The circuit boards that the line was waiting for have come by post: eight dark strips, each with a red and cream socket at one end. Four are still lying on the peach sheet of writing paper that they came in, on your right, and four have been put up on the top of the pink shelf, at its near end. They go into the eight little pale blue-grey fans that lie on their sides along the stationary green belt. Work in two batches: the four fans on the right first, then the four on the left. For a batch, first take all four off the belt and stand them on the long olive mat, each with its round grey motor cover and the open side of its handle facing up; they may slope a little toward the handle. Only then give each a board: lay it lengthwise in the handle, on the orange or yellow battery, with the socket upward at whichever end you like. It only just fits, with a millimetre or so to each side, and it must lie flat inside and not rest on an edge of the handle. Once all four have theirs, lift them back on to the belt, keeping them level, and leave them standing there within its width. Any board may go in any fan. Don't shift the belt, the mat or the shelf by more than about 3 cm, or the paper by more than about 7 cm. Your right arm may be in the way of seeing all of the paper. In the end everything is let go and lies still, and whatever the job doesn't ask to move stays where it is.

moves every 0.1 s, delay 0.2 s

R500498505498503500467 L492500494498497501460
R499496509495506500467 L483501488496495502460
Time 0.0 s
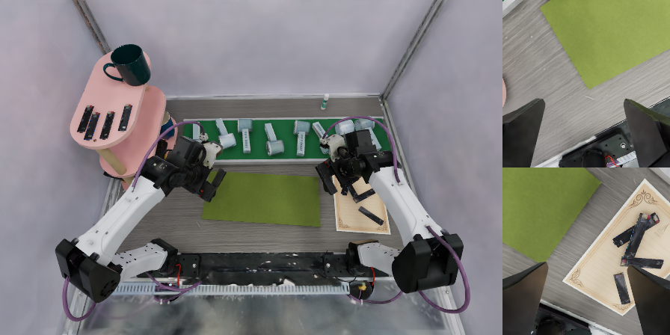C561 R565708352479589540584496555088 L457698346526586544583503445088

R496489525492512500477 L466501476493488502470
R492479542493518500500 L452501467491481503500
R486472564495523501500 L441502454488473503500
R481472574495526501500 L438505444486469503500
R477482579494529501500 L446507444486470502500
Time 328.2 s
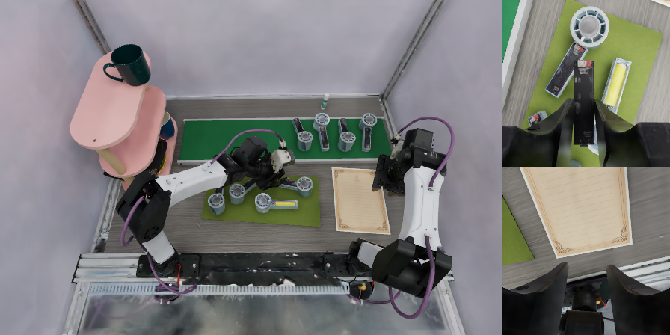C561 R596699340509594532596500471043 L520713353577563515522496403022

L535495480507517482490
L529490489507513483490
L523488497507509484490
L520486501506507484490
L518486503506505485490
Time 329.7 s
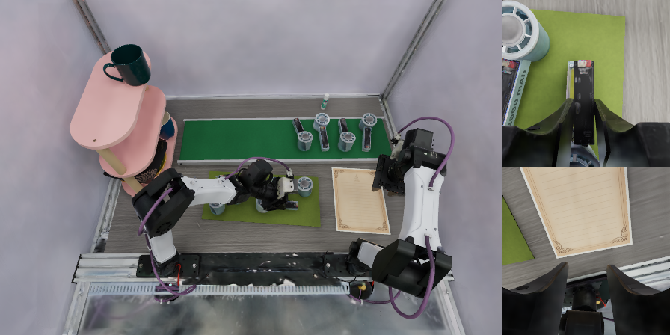C561 R596699340509594532596500471043 L526728340583556497498496400022

L511485504503501493490
L509486503503501494490
L507489503502500496490
L504492502
L503494501
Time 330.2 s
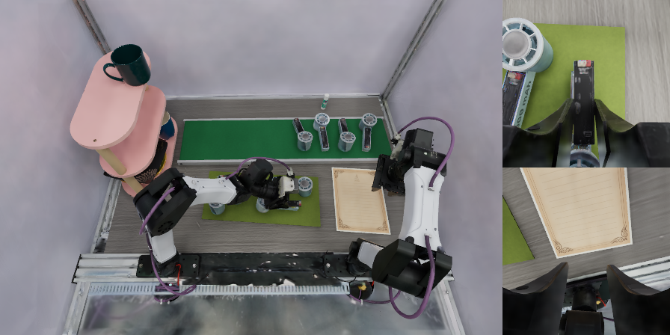C561 R596699340509594532596500471043 L528726341585552496497498400022

L502495500
L502495500
L502495501
L501496500
L501497500
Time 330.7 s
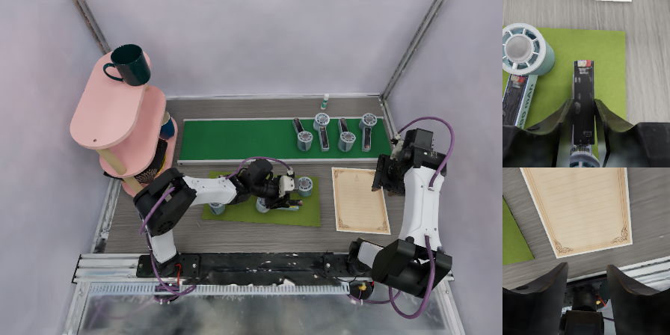C561 R596699340509594532596500471043 L529725341586550497497499400022

hold
hold
hold
hold
hold
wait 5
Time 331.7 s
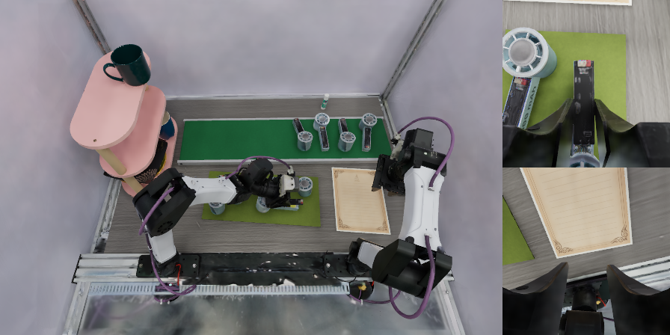C561 R596699340509594532596500471043 L529724341587550497497500400022

hold
L498503500500500503490
L496506500499500505490
L496507500500500506490
L496509501500500507490
L496511501501500508490
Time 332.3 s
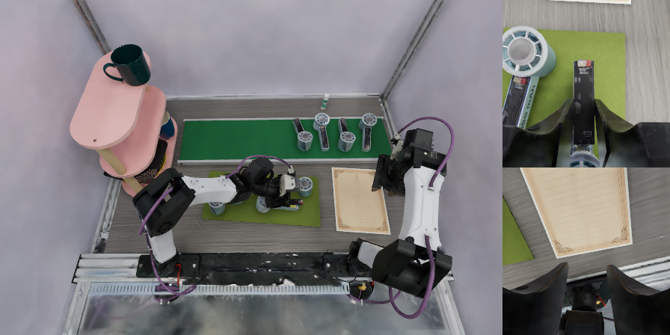C561 R596699340509594532596500471043 L529724341586551496497498400022

L497511501501501509490
L497513500501501510490
L496516499501501510490
L495520498500501511490
L494523498500501512490
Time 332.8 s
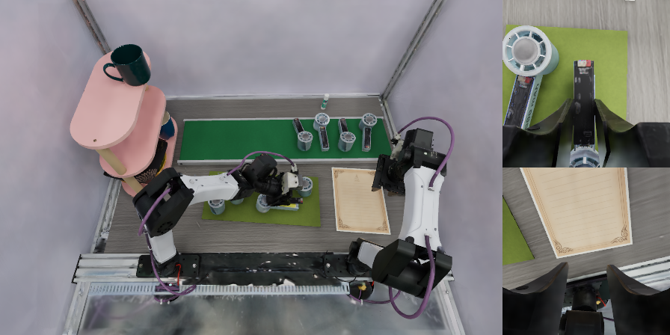C561 R596699340509594532596500471043 L529723342583555497497498400022

L496522499500502510490
L498520500501502509490
L496521499500502507490
L495521499500502506490
L494521498500501505490
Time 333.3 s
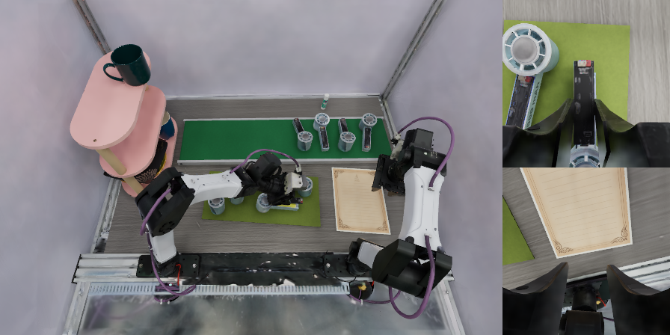C561 R596699340509594532596500471043 L529723343579561497497499400022

L494522499500501505490
L494521499499501505490
L494521498499501505490
L494521498499501505490
L495521498499501505490
L495521498499501505490
L495519498499501504490
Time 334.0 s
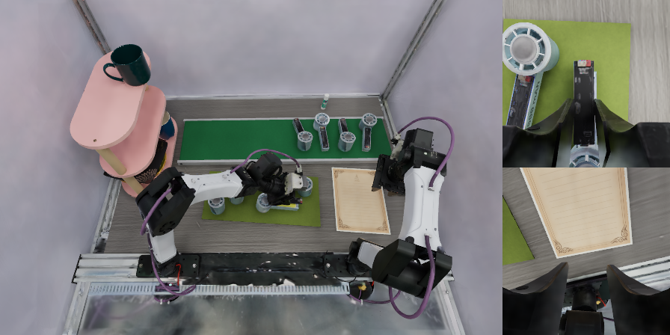C561 R596699340509594532596500471043 L529724343578562497496500400022

L495513498
L497506499
L498503498
hold
hold
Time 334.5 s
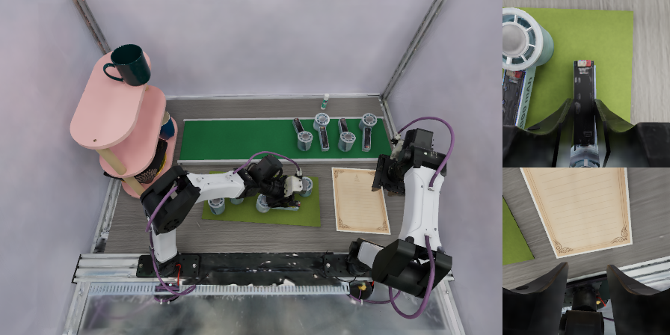C561 R596699340509594532596500471043 L528729342576565496495499400022

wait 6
L500499501
L498498501
L497498501
L497499500
L498497500
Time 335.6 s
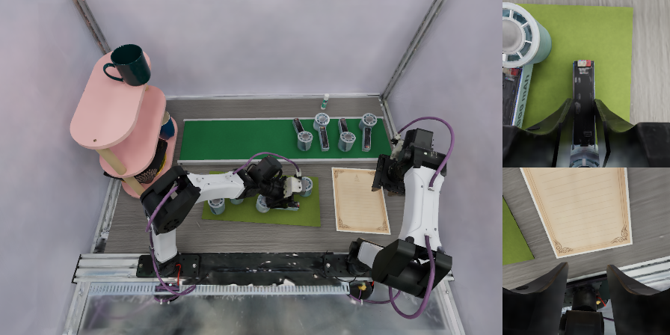C561 R596699340509594532596500471043 L527730342576565496495499400022

L498497500
L497497500
L497497500
L497497500
L497497500
L497497499
L498497499
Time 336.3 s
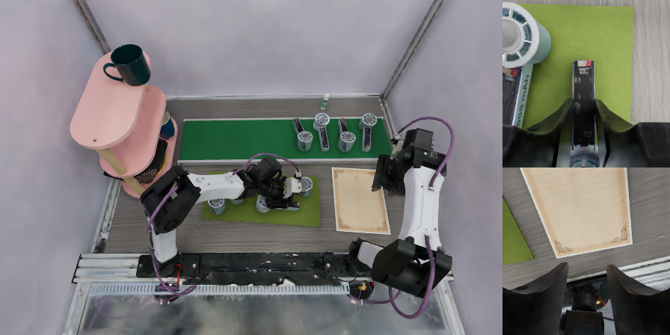C561 R596699340509594532596500471043 L527730342576565496495499400022

L499498499
L500498499
L500498499
L500498499
L501498500
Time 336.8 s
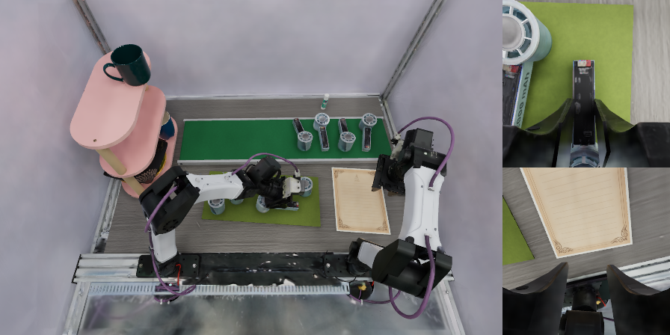C561 R596699340509594532596500471043 L527730342576565496495499400022

L501498500
L501498500
L501498500
L501498500
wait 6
L502499501
L501499501
L501498501
L500498501
L501497502
L501496502
L501496502
L501496502
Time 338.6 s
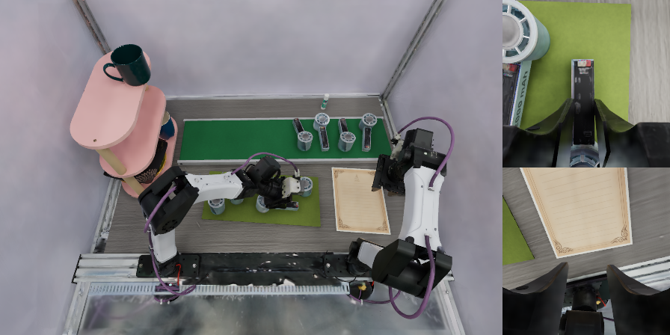C561 R596699340509594532596500471043 L526729341576565495495499400022

L501496502
L502497502
L502497502
L502498502
hold
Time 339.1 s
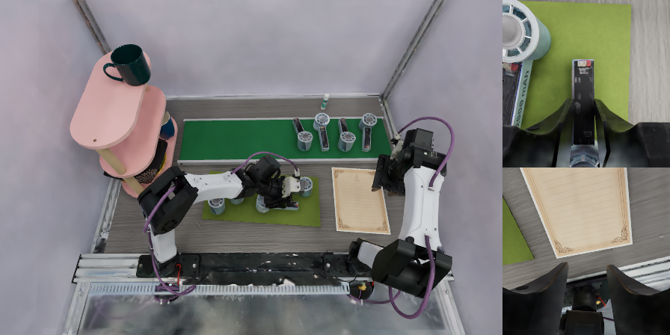C561 R596699340509594532596500471043 L526729342576565495495499400022

hold
hold
hold
L500501500500499500514
L500501500500499500512
L500501500500499500510
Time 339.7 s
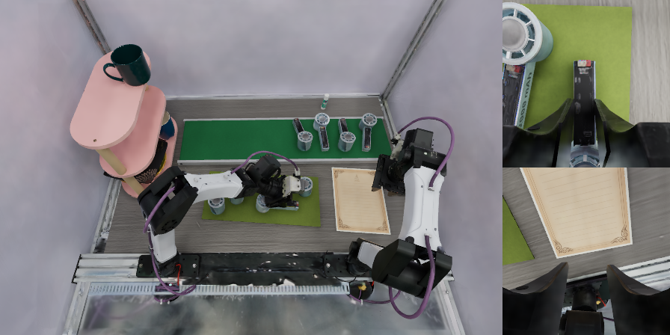C561 R596699340509594532596500471043 L527728342576565496495499400022

hold
hold
hold
hold
hold
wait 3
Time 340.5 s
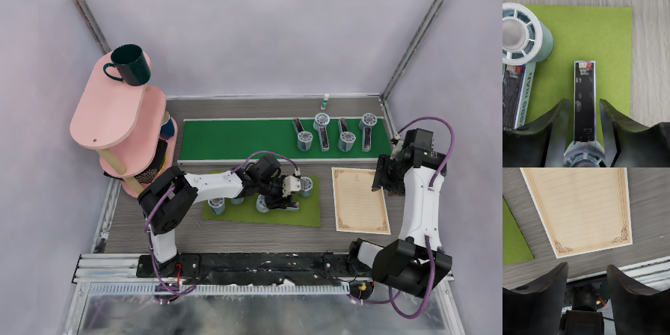C561 R596699340509594532596500471043 L527728342576565496495499400033

L499502499
L498502499
L498502499
L498502499
hold
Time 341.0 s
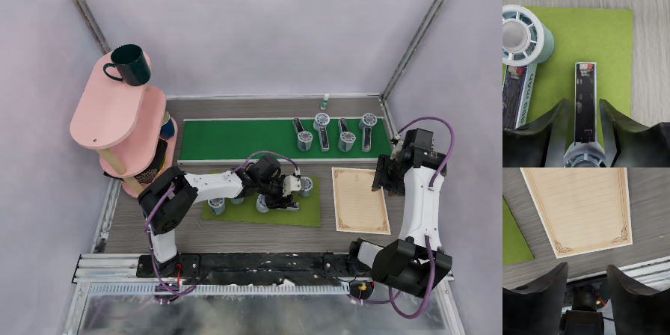C561 R596699340509594532596500471043 L527728342576564496495499400033

hold
hold
L497503499500500504523
L494506498499500507523
L493506498499500511516
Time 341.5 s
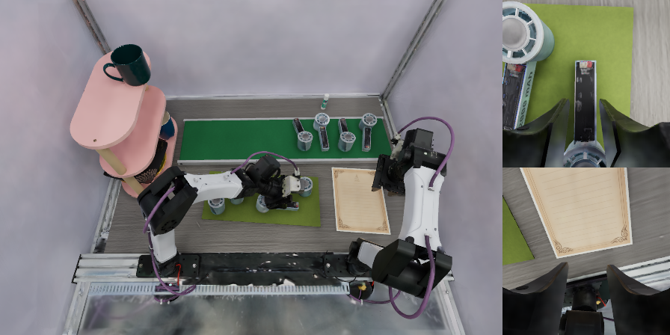C561 R596699340509594532596500471043 L527728342576565497496499400036

L494504499499500513500
L498500500500501514500
L498502499500502516500
L496507498499502518500
L495512497498502519500
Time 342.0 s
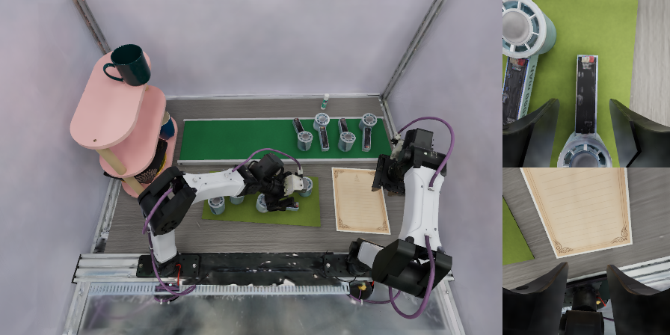C561 R596699340509594532596500471043 L526727343571570498498499400056

L496514497499502517500
L499513498499503513500
L500516499500503509500
L501520500500503506500
L500527500499502505500
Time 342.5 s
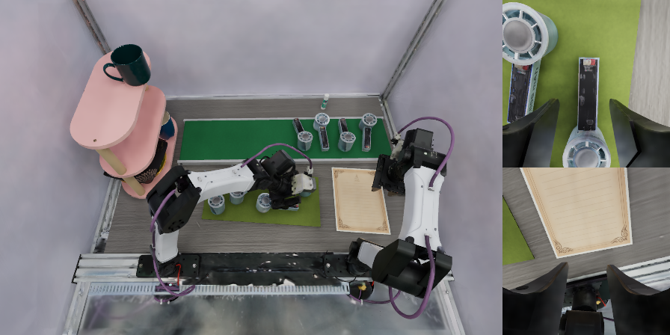C561 R596699340509594532596500471043 L528725343561579499498501400056

L500532499499502505500
L499533498499502505500
L496533496499503505500
L496526496499503504500
L498520497499503503500
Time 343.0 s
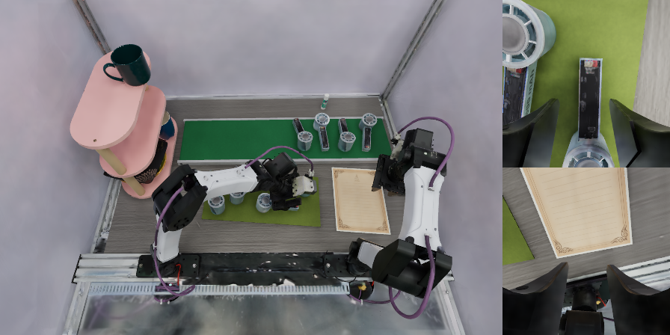C561 R596699340509594532596500471043 L527730343559581499498500400056

L500516498499502503500
L500515498499502503500
L499515498499502503500
L499515498499502503500
L499513498499502503500
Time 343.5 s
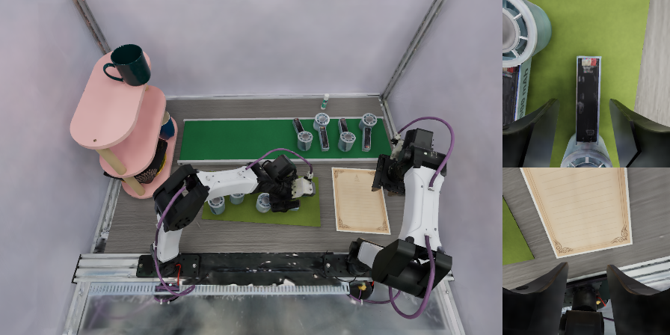C561 R596699340509594532596500471043 L527732343558581499497500400056

L499508498
L500502499
hold
L501498501
L501498501
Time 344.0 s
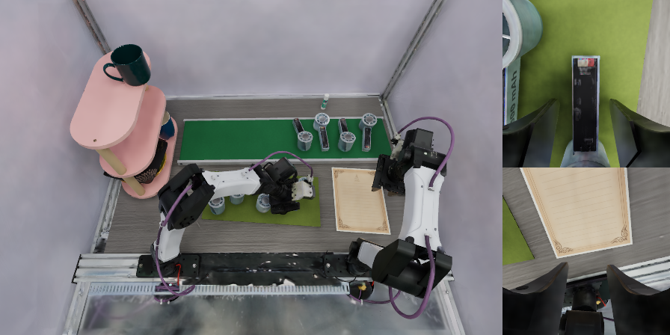C561 R596699340509594532596500471043 L527736342556583497496499400056

L501498501
L501498500
L501498500
L501498501
L501498500
L501498500
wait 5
L499500500500500500460
L499500500500500500460
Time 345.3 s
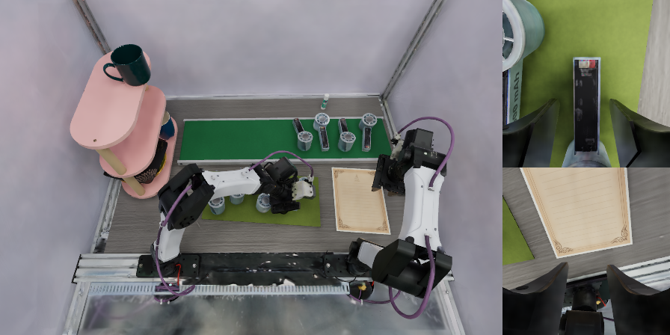C561 R596699340509594532596500471043 L527736342556583497495499400056

L499500500500500500471
L499500500500500500487
L499500500500500500486
L499500500500500500486
L497495498499500501490
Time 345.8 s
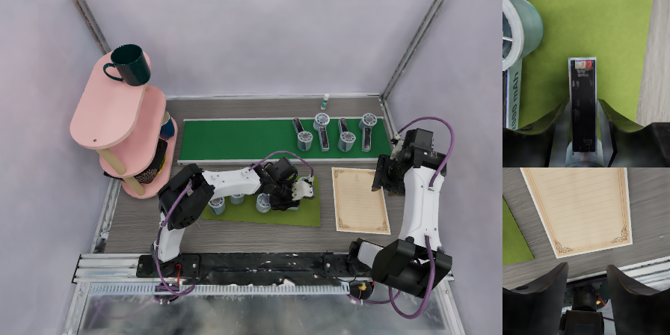C561 R596699340509594532596500471043 L527736342556583497495499400029

L494491497498500503490
L492477495498500504490
L492463495498500504490
L496442498
L499425500
L498420510503496497490
L495424517503492496490
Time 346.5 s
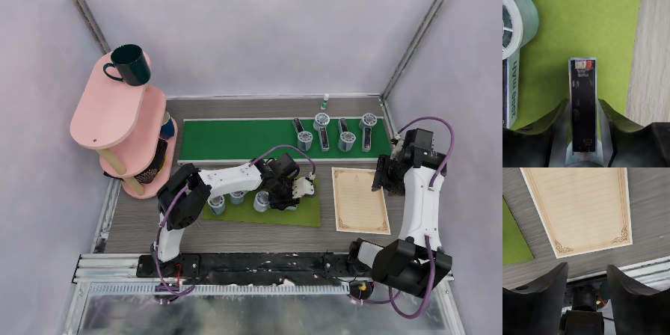C561 R596699340509594532596500471043 L525729341551586494495495400029

L485446533503483497490
L477465549502476498490
L464487567501467499490
L458498577501462500490
L457506581501460500490
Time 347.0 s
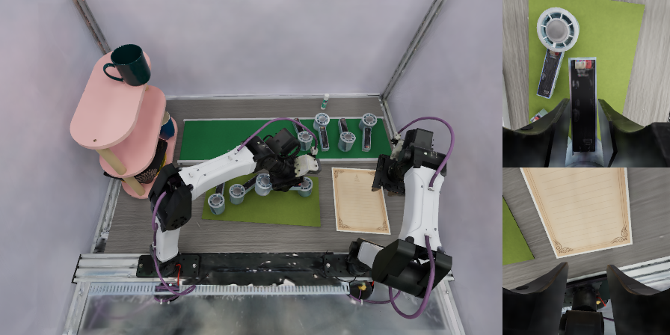C561 R596699340509594532596500471043 L524708351555583504508499400029

L459511584502459500490
L462516585502459500490
L462517587503458499490
L460516587503458500490
L459514586503457500490
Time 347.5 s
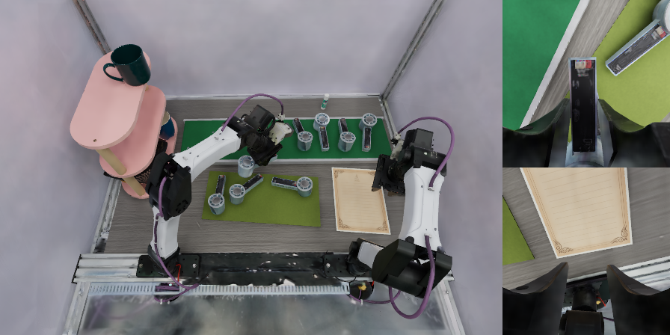C561 R596699340509594532596500471043 L507713380544586526553499415029

L460511586504459499490
L459511581504460499490
L463510568503466499490
L468509558504471498490
L477509540504479498490
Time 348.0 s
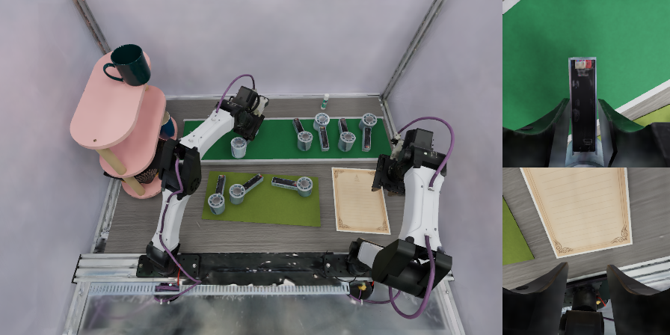C561 R596699340509594532596500471043 L493720412527585545586500449029

L485509528504485498490
L490510516503491499490
L494509513503494499490
L495507512504495499490
L494508510503495500490
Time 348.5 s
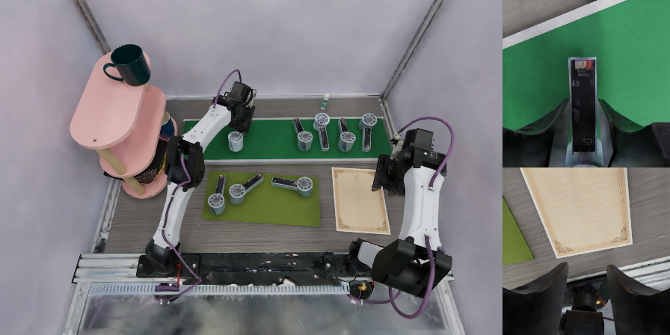C561 R596699340509594532596500471043 L487725423518585550594499466029

L493508509503496500490
L493506508503496500490
L494505509503496500490
L494502509503496500490
L494499510503496500490
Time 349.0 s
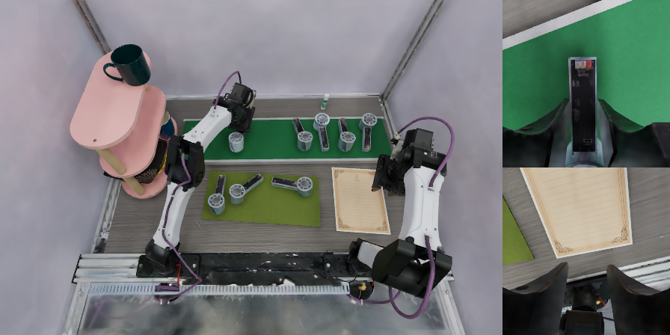C561 R596699340509594532596500471043 L487727424518584550594499467029

L494499510503496500490
L495499509503497500490
L496500508503497500490
L498500505
L500501502
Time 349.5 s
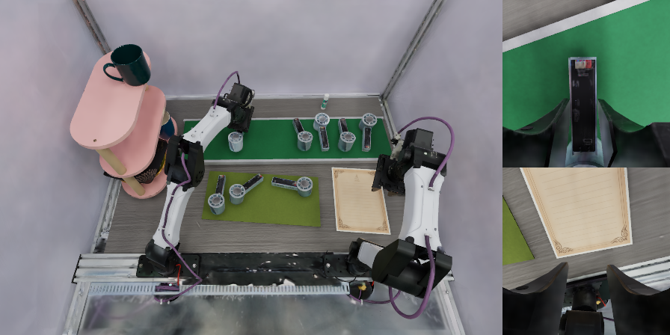C561 R596699340509594532596500471043 L486727425517584552595500469029

L500503499
L500503498
L500503497
L500503497
L500503497
L501501498
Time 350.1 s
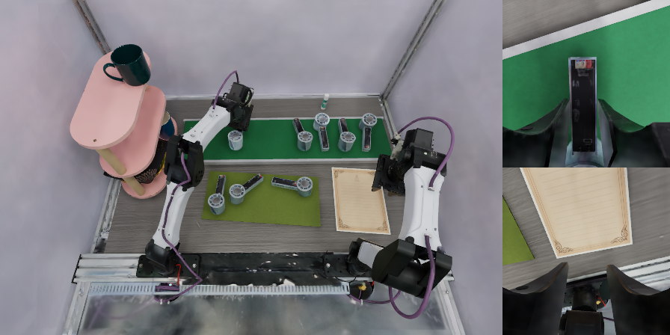C561 R596699340509594532596500471043 L485727426516583554596500471029

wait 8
L501500501
L501501502
L500503502
L501505502
L501506501
L500508501
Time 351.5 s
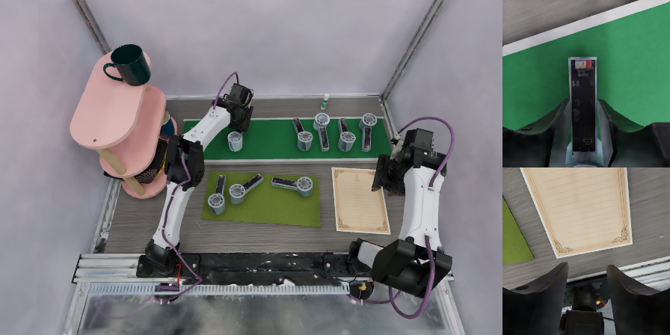C561 R596699340509594532596500471043 L485728426516583553596500471029

L500508500500500500515
L500506500500500500515
L500500500500500500514
L499498498
L498492494
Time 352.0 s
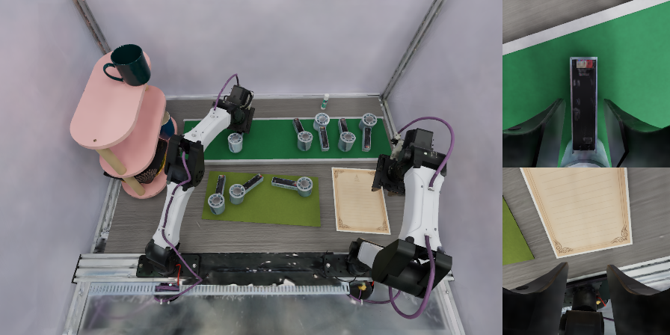C561 R596699340509594532596500471043 L485730426516583553596500471042

L497486491
L495475486497500501500
L493464481496500502500
L498449480497503501500
L505435481500506500500
L519436478501515499512
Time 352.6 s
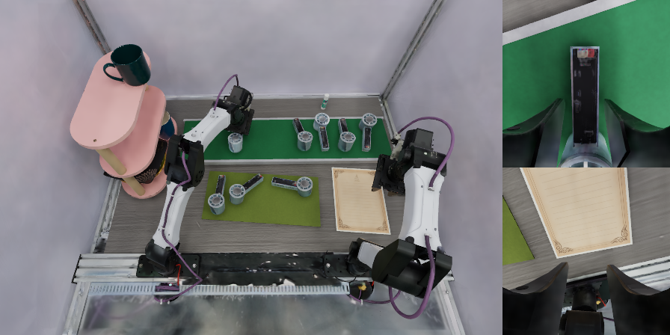C561 R596699340509594532596500471043 L484730424514585550596501471043

L532445469500524499512
L546464456498538501509
L554480446496548502500
L557489437496555502500
L556492433496558501500
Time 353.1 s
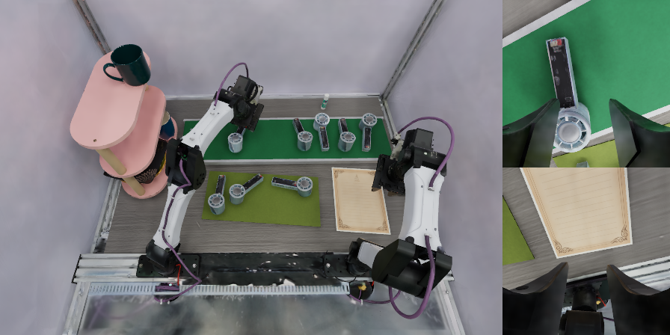C561 R596699340509594532596500471043 L493715417523585547588502452055

L553493428497559499500
L551493426498560497500
L548492424499560495500
L547490423500560492500
L542493428500555490500
